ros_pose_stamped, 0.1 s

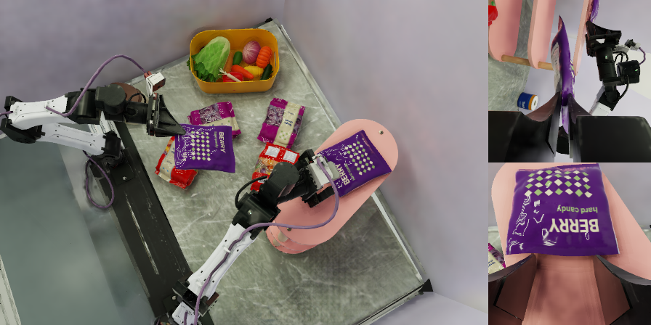R 523 -145 384, 95 -4 -30, -4 -100 1, 68. L 243 136 385, 86 -47 -22, 20 -9 97, 7. Camera 220 -285 1372, 13 26 -96, 90 -45 0
right_pose: {position: {x: 0.5226, y: -0.1453, z: 0.3839}, orientation: {x: 0.807, y: -0.013, z: 0.591, w: 0.018}}
right_gripper: {position: 0.0683}
left_pose: {position: {x: 0.2429, y: 0.1360, z: 0.3854}, orientation: {x: 0.669, y: 0.405, z: 0.315, w: 0.538}}
left_gripper: {position: 0.0070}

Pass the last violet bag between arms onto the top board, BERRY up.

right_pose: {position: {x: 0.5418, y: -0.1371, z: 0.3903}, orientation: {x: 0.803, y: 0.023, z: 0.596, w: -0.011}}
right_gripper: {position: 0.0678}
left_pose: {position: {x: 0.2426, y: 0.1358, z: 0.3850}, orientation: {x: 0.670, y: 0.404, z: 0.314, w: 0.538}}
left_gripper: {position: 0.0000}
